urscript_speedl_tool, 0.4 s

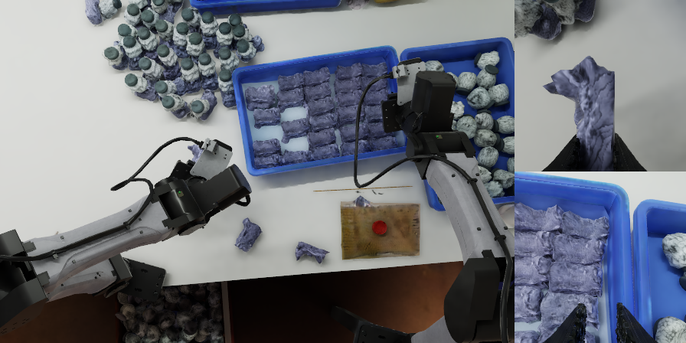R 293 836 336, 3 75 67, 98 -17 15, 22. L -127 860 189, -12 81 57, 85 38 -36, 18. Camera 952, 0 98 21, 100 0 0

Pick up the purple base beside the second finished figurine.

speedl(in_tool([0.018, -0.079, -0.065, 0.26, -0.08, 0.10]), a=5) # right
rq_move(168) # right
speedl(in_tool([0.001, 0.043, -0.044, 0.02, 0.10, 0.57]), a=5) # left
rq_move(244) # left
